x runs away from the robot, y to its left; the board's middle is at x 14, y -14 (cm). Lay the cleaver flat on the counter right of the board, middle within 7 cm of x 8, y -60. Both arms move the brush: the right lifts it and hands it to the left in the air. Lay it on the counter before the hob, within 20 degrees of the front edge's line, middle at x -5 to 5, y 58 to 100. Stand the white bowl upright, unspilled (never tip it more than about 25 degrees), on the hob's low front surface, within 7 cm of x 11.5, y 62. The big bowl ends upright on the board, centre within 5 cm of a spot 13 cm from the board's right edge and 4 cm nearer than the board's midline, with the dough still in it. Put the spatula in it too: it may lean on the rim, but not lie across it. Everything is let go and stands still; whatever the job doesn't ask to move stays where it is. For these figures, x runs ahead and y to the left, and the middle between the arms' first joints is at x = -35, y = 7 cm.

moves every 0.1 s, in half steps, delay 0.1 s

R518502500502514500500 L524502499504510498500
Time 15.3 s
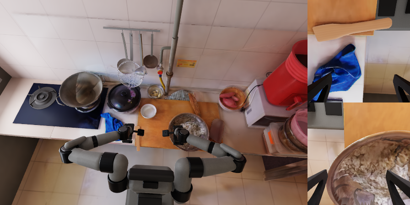C560 R547796348498600501503499600089e602710291 L462797352501600501494501400089e403712304

R538502502504528502500 L550504497508520495500
R553504504508536501500 L570506494509526493494
R558506500508538499500e506480477 L578502494511528491494
R556508496506538499500e502478480 L578502498513530491494e526498533
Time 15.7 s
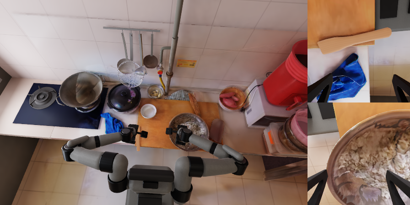C560 R554796348497600505522496598089e603710289 L471798352504600505482506402085e405713306

R561502505506538499500 L580502495513530491500e530494537
R564498511510538499500 L575500504513528493495
R563506501508540499500 L575498506515528492500
R562512493504540500500 L574504498513528493494
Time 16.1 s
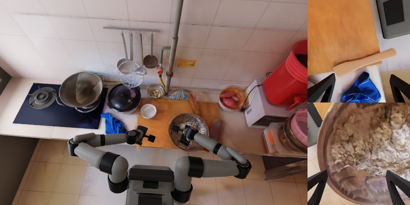C560 R564796349498599510547492588089e604707285 L486799351512599512463516408079e409714313

R563508501506540497500 L574506494511528493500
R563506503508540497500 L574504498511528493495e538504538
R559504504508538499500e497480488 L576504498513528493500e540500538
R561504505508538501500e495480487 L576500498513528493495
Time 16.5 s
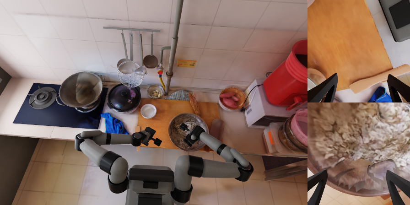C560 R575798349501599513570490571089e605705282 L500800351519597517448524418072e415717319

R559498508508538499500 L578500496513530493500
R558494514512538501495 L574504496511528493494
R561498509512538503495 L574506494511528493500
R565500505511538505492 L576504494513528491495
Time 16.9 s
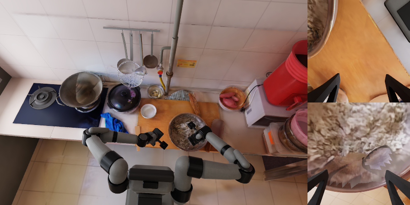C560 R585799349503598517586489550086e604703280 L515800350527594520435533432065e423720326

R564504501511538505495 L576506492511528491500
R563502503510538503492 L576506492511528493495
R563502501508538503494 L575506490511528493500
R563502503511538505491 L567504489509526493495
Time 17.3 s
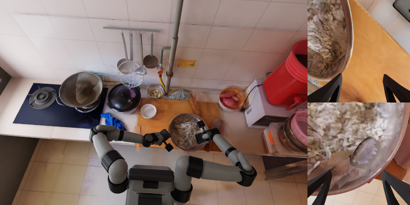C560 R597800350503597523597492521073e604701277 L531801350537590522424543451058e431723331

R565502503511538505495 L555504490507522493500
R564502501510538503492 L532504495506512495500
R561502501508538503495 L513504495
R540502500506524501500 L502504496
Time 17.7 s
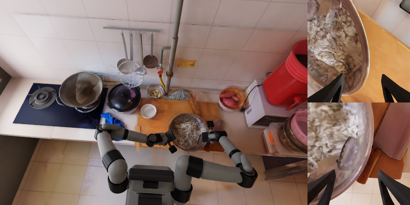C560 R607800351505596528600496494062e604700276 L538801349542588522421547460055e435725333

R536502500506518499494 L502504498
R536500500506520501494 L502502498
R540502498504522502500
R534500498504518500500
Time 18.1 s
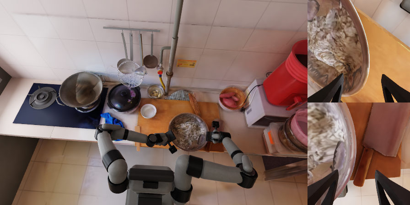C560 R612801351506595530599499483055e604700275 L538802349542588522421547460055e436725333

R528498501504514498500
R524498501504512498500
R524498499502510498500
R522498500502510500500
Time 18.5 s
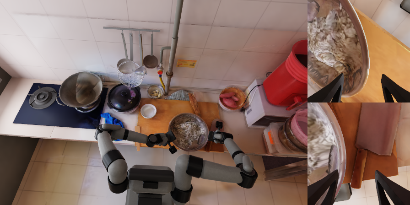C560 R616801351508595531597501474055e605700275 L538802349542588521421547460055e436725333

R520498500502510500500
R520500500504510498500
R518500500502508498500
R514500497
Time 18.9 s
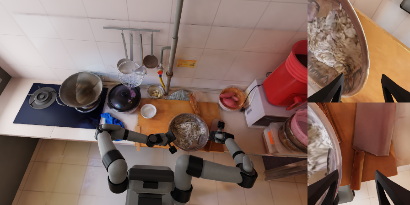C560 R618801352508594532595502469055e605700276 L538802349542588521421547460055e436725333

R512498499
R508498499
R508498497
R508500495
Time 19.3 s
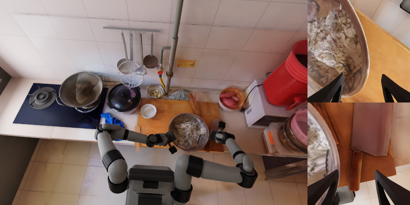C560 R619801352509594532595502469055e605700276 L538802349542588521421547460055e436725333

R506500497
R504498500
R504498500
hold
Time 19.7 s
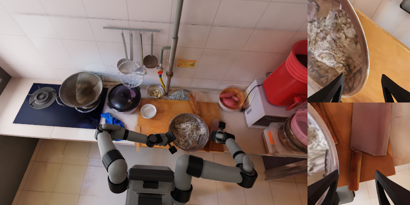C560 R619801351510594532595501468055e605700276 L538802349542588521421547460055e436725333

hold
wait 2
L507520505
L513540511
L515552510
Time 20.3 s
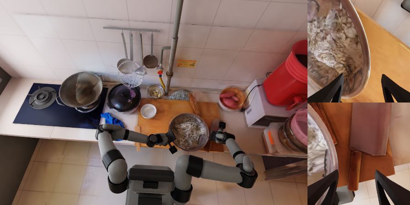C560 R619801351510594532595501468055e605700275 L539804350542588522421547460055e437727333

L519544504
L516528502
L512520503
L511520505
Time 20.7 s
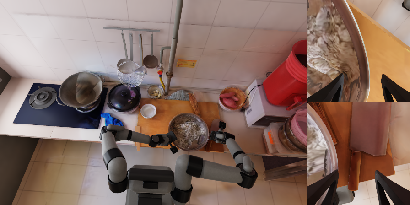C560 R619801351510594532595501468055e605700275 L542812351542588522421547460055e441732334

L508514503
L508510499
L506508501
L502508502498500502460
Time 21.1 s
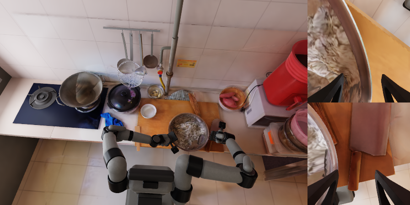C560 R619801351510594532595501468056e605700275 L543815352542588522421547460055e442734334

L500504502498500502460
L500500500498500500460
L500502500498500500481
L498502498498500502486
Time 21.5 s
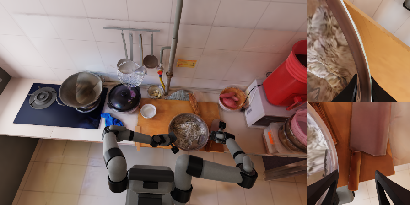C560 R619801351510594532595501468056e605700275 L544815352542588522421547460015e443734334

L498504498498500502485
L498502500500500500486
L498486498
L498470500
L500474500
L502482504
L503488506
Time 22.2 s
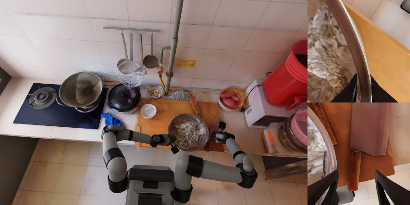C560 R619801351510594532595501468056e605700275 L543813351541589520421546460015e442733334

L505486506
L505486506
L505486506
L505488506
L503492506
L502494504
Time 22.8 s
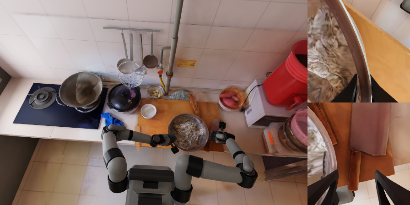C560 R619801351510594532595501468056e605700275 L543812351541589520421546460015e442733335

L502496504
L500498504
L500498504
L500498504
L500498504
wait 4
L481500496
L462500488
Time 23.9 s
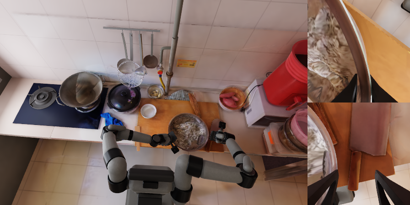C560 R619801351510594532595501468056e605700275 L543812351541589521421546460015e440732334

L444504480
L435506475
L432508471
L437508473
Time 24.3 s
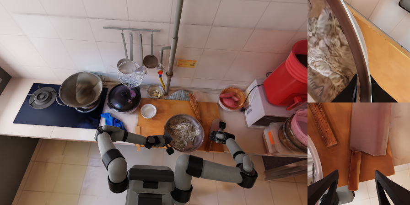C560 R619801351510594532595501468056e605700275 L531811348542588523422547460015e433728331

L457510478
L463510478
L465510478
L465508478
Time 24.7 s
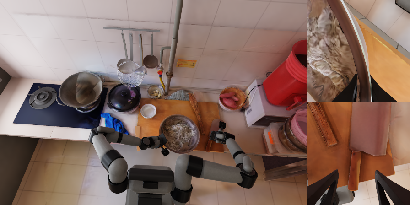C560 R619801351510594532595501468056e605700275 L524811346542588523422548460015e428725328

L474510479494502503490
L478514480494502503490
L480518480
L482518480
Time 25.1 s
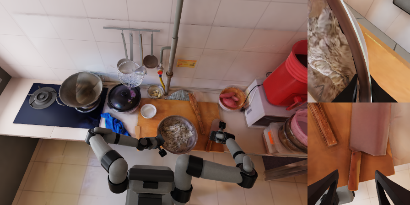C560 R619801351510594532595501468056e605700275 L521811346542588523422548460014e425723327

L484518482
L486520481
L488524483
L490528481494502503490
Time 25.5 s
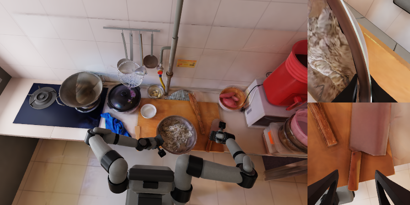C560 R619801351510594532595501468056e605700275 L520811346542588524422548460014e424723326

L490528481494502503490
L490526481494502503490
L490522481492502503490
L490520481492500503490
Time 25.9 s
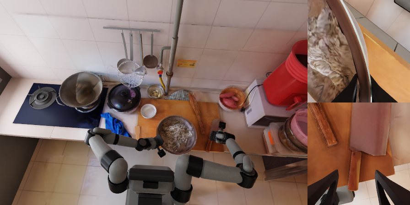C560 R619801351510594532595501468056e605700275 L520812346543587524422549461014e424724326

L490520479492500505490
L491520477492502505490
L492518481494502503490
L492514483494500503490
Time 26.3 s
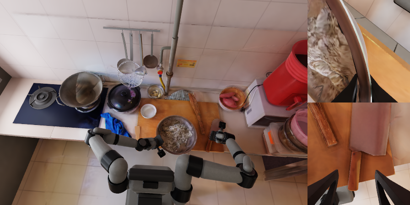C560 R619801351510594532595501468056e605700275 L520813345542587523422548461015e424724326

L497508486
L499504492
L498502496
hold
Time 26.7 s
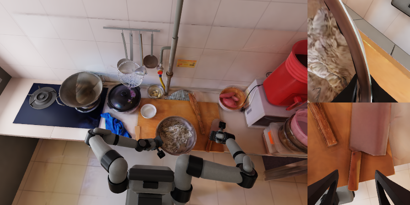C560 R619801351510594532595501468056e605701276 L519814344542588522422547460015e424724326

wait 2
R498522502496502502500 L498502500500500500536
R498542504492504503500 L498502500500500500536
R492560505489506505500 L504496504502500498529
R485564506489506505500 L505492511504500498508
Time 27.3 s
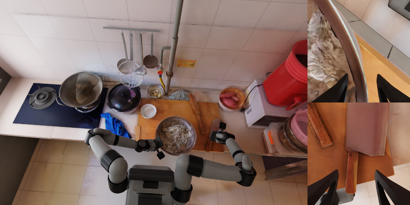C560 R621807351510596528594501465056e605705279 L519815342541589520421546460049e424724326

R490564505489508505500 L494474505
R489564505487508505500 L483454496
R490560505490504505500 L467446495500502502500
R486556503 L453454497499502506500
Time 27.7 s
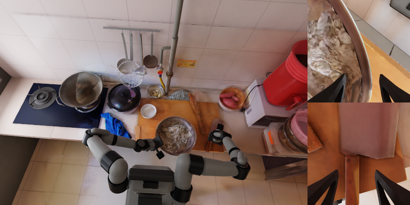C560 R620821351509598519591500459056e606714285 L516808341542588520421547461049e421718323

R490542505 L440472506498508514500
R494536503 L435484511496514521500
R494524505 L431498517496516523500
R495514509 L430506524497514525500
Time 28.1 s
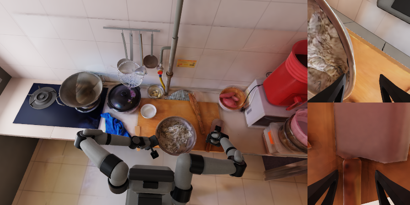C560 R619827351508598518592500460056e605718289 L505805341533593513412536468049e417709318

R497506508502500500460e492496515 L432514521497514525500
R497502506502500500460e490490515 L435518517494516523500
R495494513502500502460 L435522517494516521500
R499496512504500500473 L436522519496516523500
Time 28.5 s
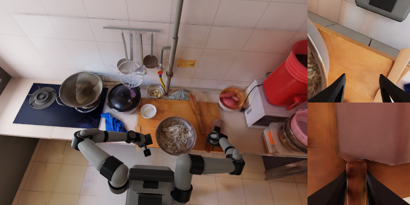C560 R619829351508598518592500460027e604719290 L492809343519598505405519477049e417704317

R497496508502500500473 L438520519498516522500
R497496508502500500473 L439520517496516523500
R499496506 L465512510497510512500
R499496506 L471510509499510510500
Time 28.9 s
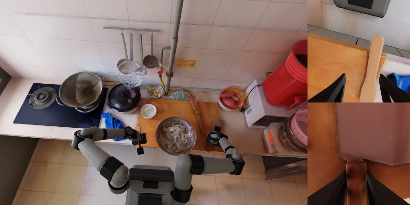C560 R619829352508598518592500460028e604718291 L480813346505600502401506485049e418703317

R500496504e491488511 L467512508497512512500
R500496504e491486513 L471510509499508510500
R501484508 L491502507
R498478504
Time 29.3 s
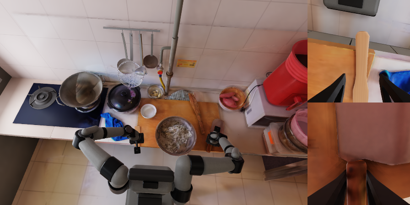C560 R619828352508598519592500460028e603717292 L476815347500600500400500490049e418703317

R502474500
R508478499
R508484495
R505486493
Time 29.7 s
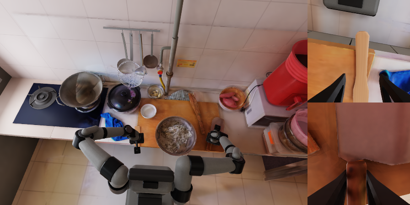C560 R618825353507598519592501460028e603715291 L476814347500600500400500490049e418703317

R505486493e491476507
R507486493e489476507
R508484503
R505480510
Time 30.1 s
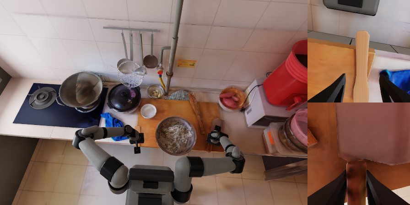C560 R618823352508598518592500460028e602712291 L476814347500600500400500491049e418703318

R504488502
R504496496
R506498495
R505498493
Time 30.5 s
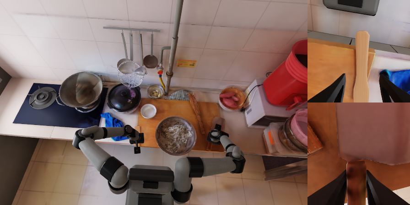C560 R618822353508598519592500460028e602712291 L476814347500600500400500491049e418703318

R506498495
R505498493
hold
hold
hold
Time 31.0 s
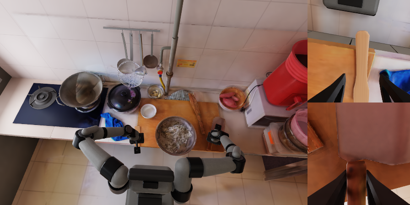C560 R618821352508598519592500460028e602711291 L476814347500600500400500491049e418703318

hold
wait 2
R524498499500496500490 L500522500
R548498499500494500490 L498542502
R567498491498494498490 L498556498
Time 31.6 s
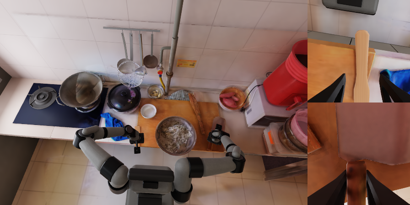C560 R623821352507598519593501462028e602711292 L476818348499600501400499492049e419705319

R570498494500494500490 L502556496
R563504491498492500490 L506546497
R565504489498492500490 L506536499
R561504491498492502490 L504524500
